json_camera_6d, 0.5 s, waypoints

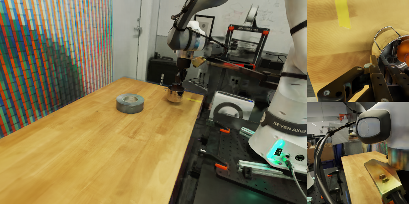R 149 -91 1029, -10 89 45, -48 35 -80, 5. Camera 435, 10 -90 -43
{"arm": {"position": [0.149, -0.091, 1.029], "rotation": [0.872, 0.297, -0.389, -0.479, 0.355, -0.803], "gripper": 0.005}}

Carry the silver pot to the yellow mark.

{"arm": {"position": [0.152, -0.100, 1.038], "rotation": [0.872, 0.292, -0.392, -0.477, 0.335, -0.813], "gripper": 0.000}}
